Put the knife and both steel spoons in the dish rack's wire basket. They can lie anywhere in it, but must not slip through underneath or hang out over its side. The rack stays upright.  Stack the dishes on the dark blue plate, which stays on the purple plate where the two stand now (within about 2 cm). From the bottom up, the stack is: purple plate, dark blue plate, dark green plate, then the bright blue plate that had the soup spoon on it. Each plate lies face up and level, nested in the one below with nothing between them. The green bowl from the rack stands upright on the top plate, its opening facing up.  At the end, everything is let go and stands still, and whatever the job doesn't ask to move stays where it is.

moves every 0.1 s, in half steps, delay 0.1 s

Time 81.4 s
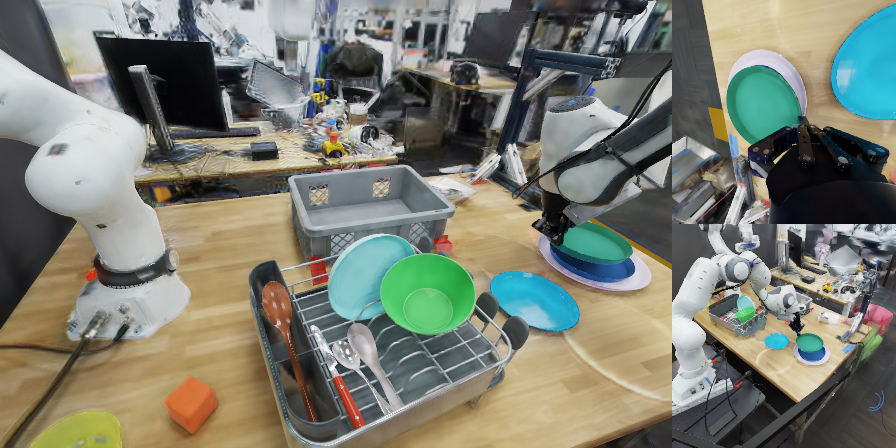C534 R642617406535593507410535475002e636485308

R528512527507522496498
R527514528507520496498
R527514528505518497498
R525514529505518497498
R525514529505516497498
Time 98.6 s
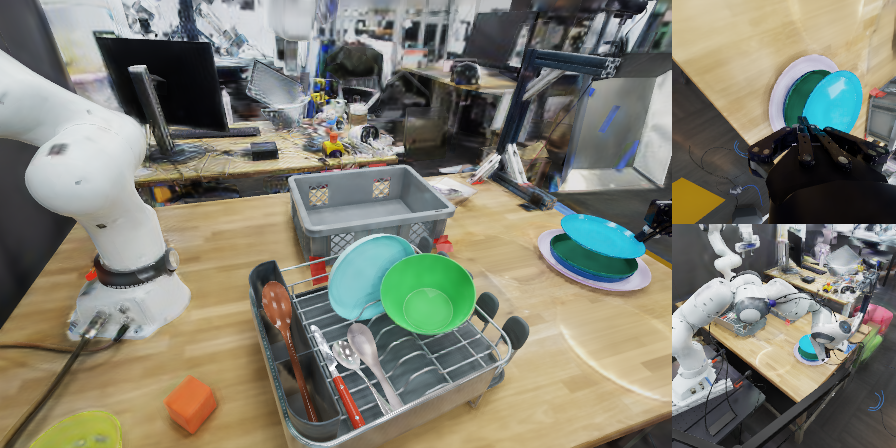C534 R691616408454589508412454513003e692493307

R502492499
hold
hold
hold
hold
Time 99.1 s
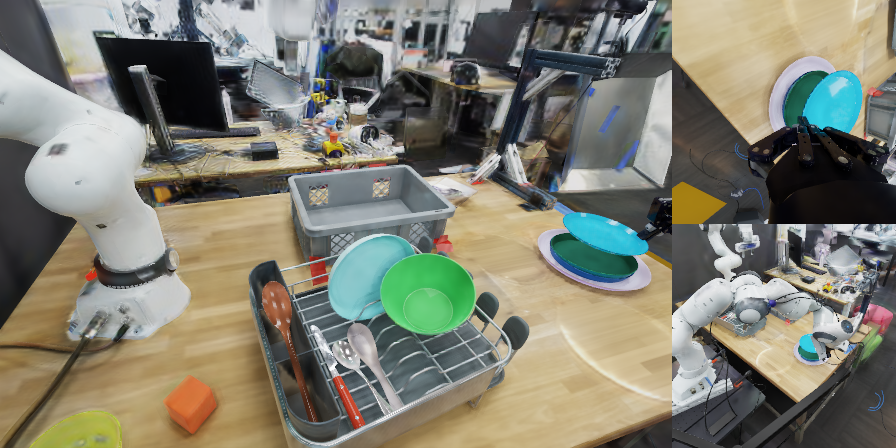C534 R692615408453588507413453514003e692493307

hold
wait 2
R498512501494500487498
R500524500487500475498
R499536503487500475498
R499538505490500480498
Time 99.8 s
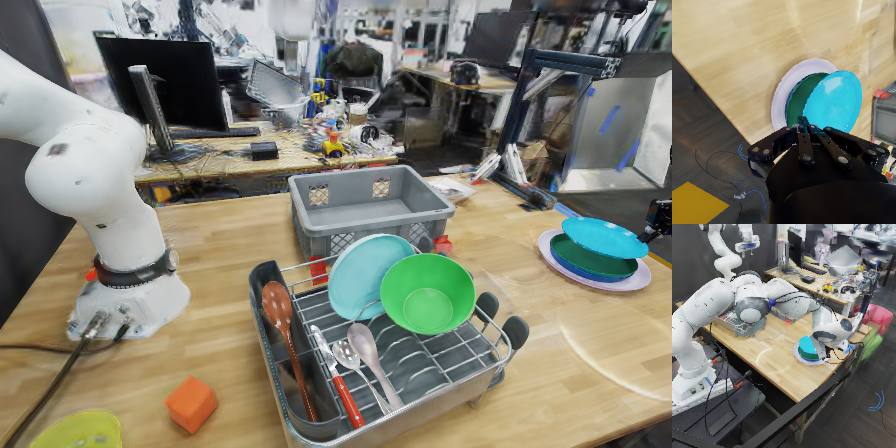C534 R691618407461592501409461516003e691494308

R502536508496500486498
R511534507499500491498
R516530507500502493498
R515528509501502495498
R512524509503502493498
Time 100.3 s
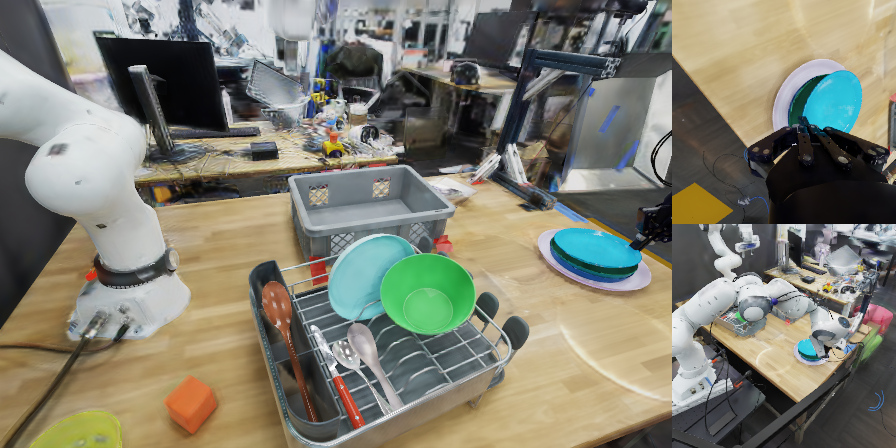C534 R691623406463593498408464517003e688496311

R509524511504502495498
R507522512504502495498
R507518512504502495498
R507514512504502495498
R509510511504500495498
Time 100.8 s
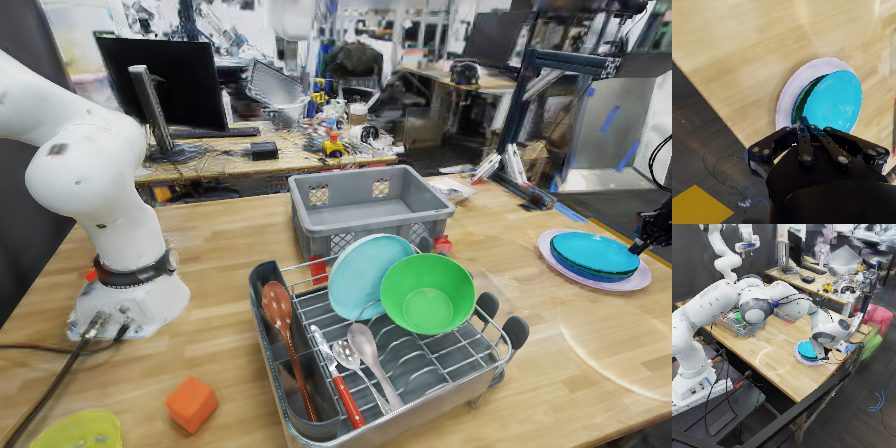C534 R691625407463593498408464517003e688498311

R509506511504500495498
R505504509
R503502505
R501502502502500499518
R500500500500500500518
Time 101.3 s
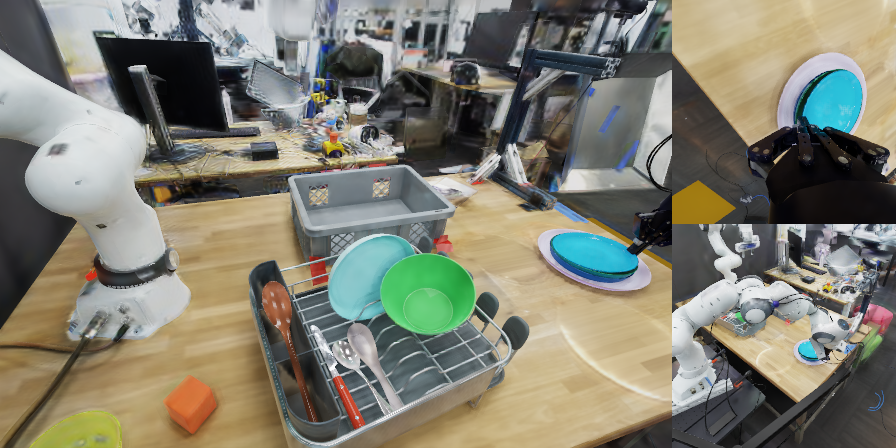C534 R692626408466594500407466517009e688498312

R501500497500500500516
R501500497500500500506
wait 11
R503468498
R508436498
R479414485502496499500
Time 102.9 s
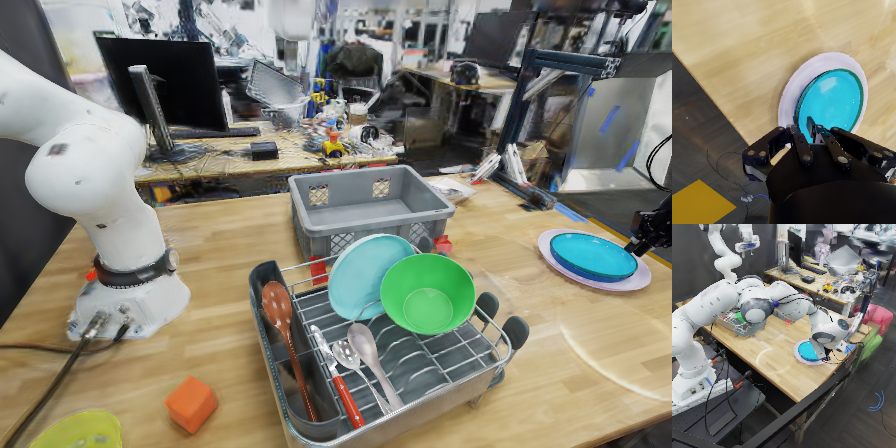C534 R693623409466594501407467517021e686495311

R448400468501490497500
R419414451501486497500
R400434444501482497500
R402454443500484496500
R406468442501484495500
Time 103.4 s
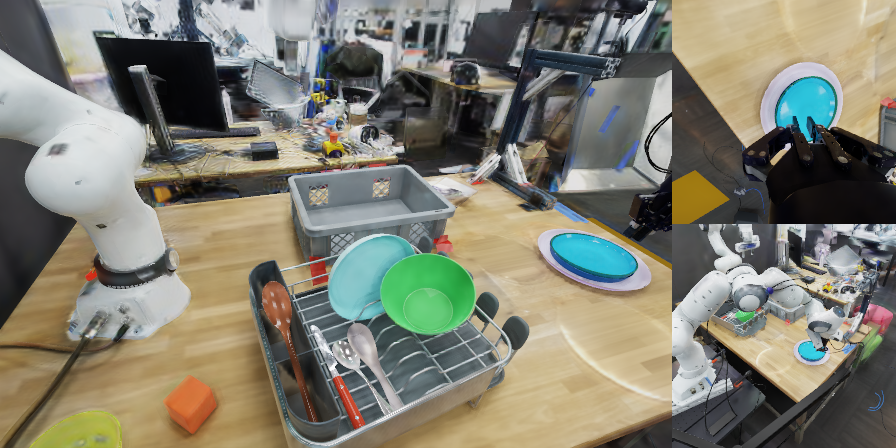C534 R680612405468595499406468509021e681486308

R412472444503484493500
R418472447504486495500
R418470447503484493500
R417466448503484493500
R418466450503484493500
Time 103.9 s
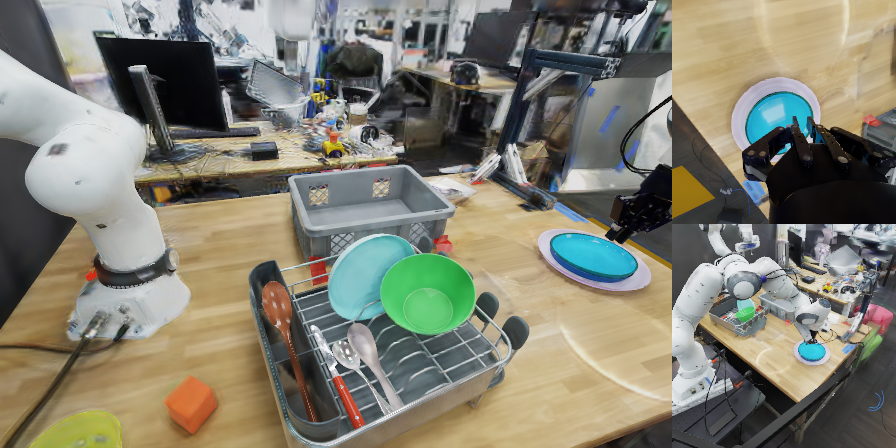C534 R662609398471596498404471499021e673477303

R416466451505484492505
R416466451505484492505
R421468452504484491500
R421468452502484492500
R420468453504486491500
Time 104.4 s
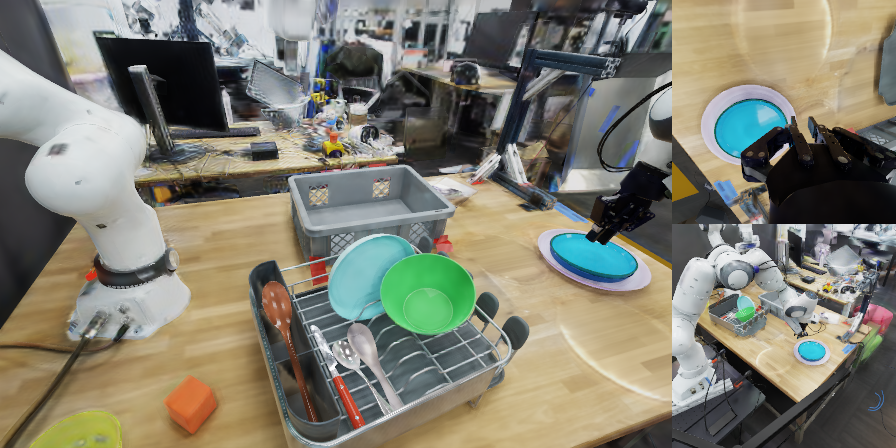C534 R646606391474596498404474488026e666470299

R422470454504486491500
R421470455504486491500
R420468453504486491500
R424468455504486491500
R422468456503486489500
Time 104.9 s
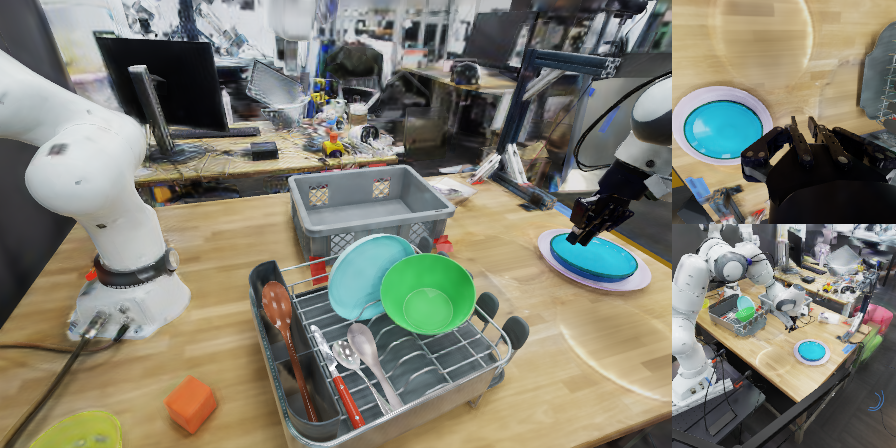C534 R629603385477597498405477479026e659466295

R422468456503486489500
R424470460504488491500
R421470459505488490500
R421472459505486490500
R424472460505486490500
